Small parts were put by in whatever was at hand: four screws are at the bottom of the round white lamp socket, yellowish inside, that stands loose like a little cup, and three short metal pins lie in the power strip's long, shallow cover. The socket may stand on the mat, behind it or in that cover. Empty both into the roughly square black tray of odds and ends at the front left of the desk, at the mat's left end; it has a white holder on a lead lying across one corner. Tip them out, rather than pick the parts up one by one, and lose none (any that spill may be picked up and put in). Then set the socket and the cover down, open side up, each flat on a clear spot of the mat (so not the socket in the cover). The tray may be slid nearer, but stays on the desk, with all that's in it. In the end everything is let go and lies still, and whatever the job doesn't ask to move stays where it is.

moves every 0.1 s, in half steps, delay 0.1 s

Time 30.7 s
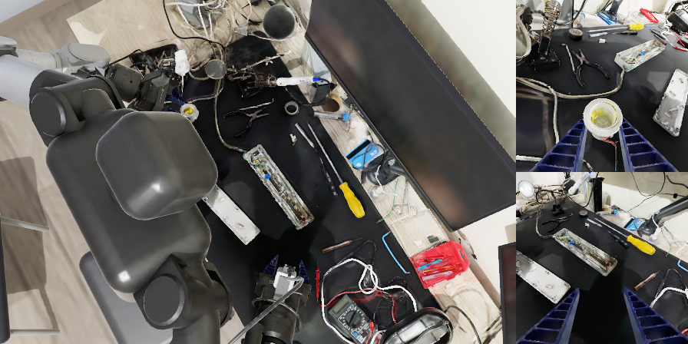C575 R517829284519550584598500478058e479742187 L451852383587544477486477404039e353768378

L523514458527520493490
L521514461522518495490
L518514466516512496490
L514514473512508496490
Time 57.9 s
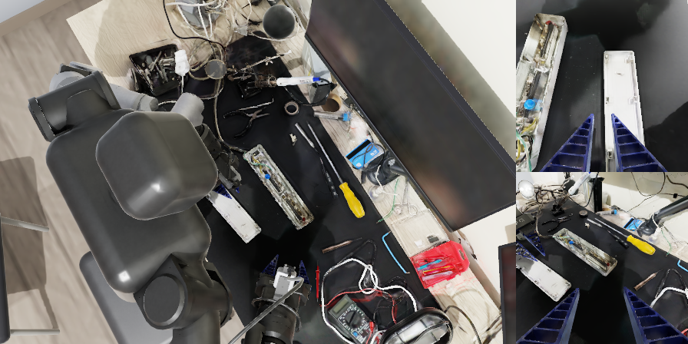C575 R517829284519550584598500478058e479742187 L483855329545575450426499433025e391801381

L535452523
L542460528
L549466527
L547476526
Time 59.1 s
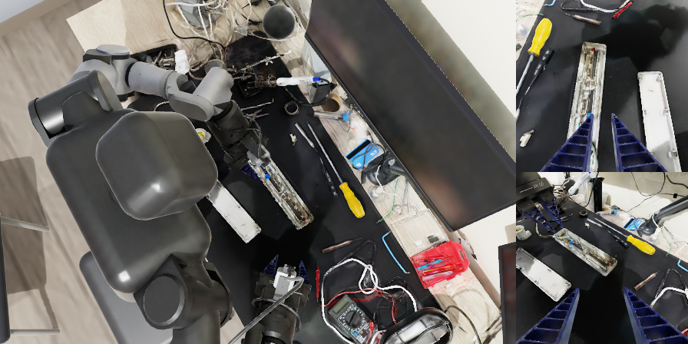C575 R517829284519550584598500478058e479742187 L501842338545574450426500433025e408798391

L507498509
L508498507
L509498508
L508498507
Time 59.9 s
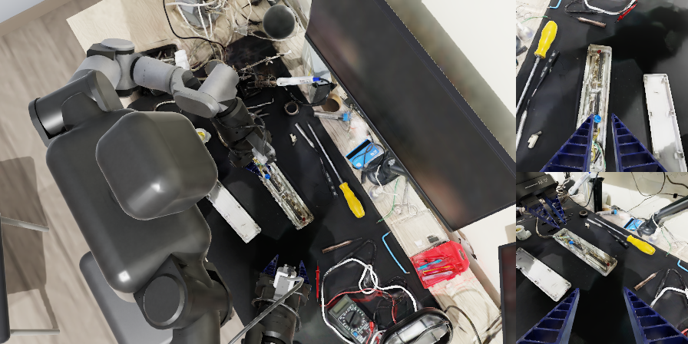C575 R517829284519550584598500478058e479742187 L503841340545574451426500433025e411797393

hold
hold
hold
hold
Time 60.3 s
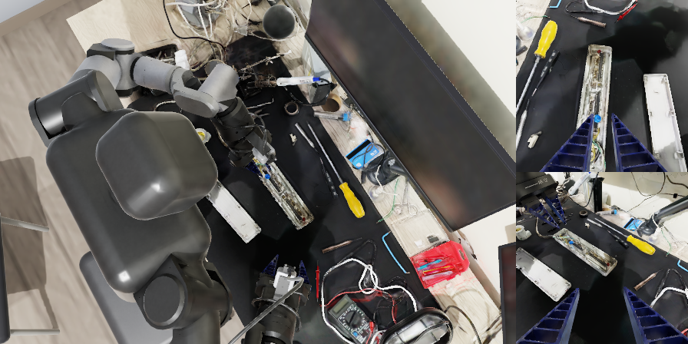C575 R517829284519550584598500478058e479742187 L503841340545574451426500433025e411797393

hold
hold
hold
hold
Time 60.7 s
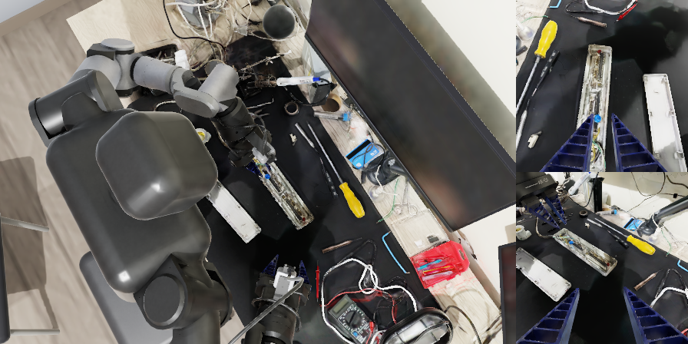C575 R517829284519550584598500478058e479742187 L503841340545574451426500433025e411797393

hold
hold
hold
hold
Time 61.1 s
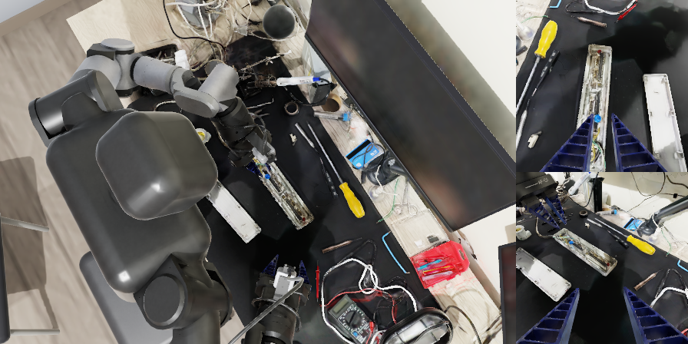C575 R517829284519550584598500478058e479742187 L503841340545574451426500433025e411797393

done
